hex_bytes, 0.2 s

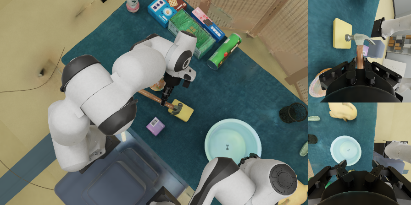R 288 921 -65, -2 100 -1, -71 -2 -71, 85. L 44 1121 230, -26 71 -65, -30 -70 -65, 20. Camera 1238, 0 98 19, 100 0 0

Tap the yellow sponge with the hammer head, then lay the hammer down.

8008008008008008000048008068018008097EFFFF
